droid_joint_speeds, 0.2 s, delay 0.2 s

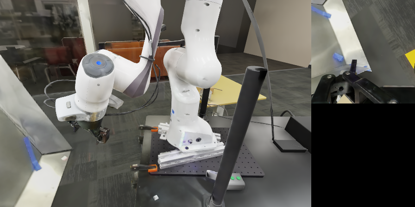R joints 27 -9 -3 -161 -66 151 8, 373 112 169, 38 -33 -86, -86 21 -46, 88. Camera 114 581 556, 1 -88 -47, -100 -1 0

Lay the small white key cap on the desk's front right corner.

[0.07, 0.29, 0.33, -0.13, -0.69, 0.57, 0.28, 0.00]
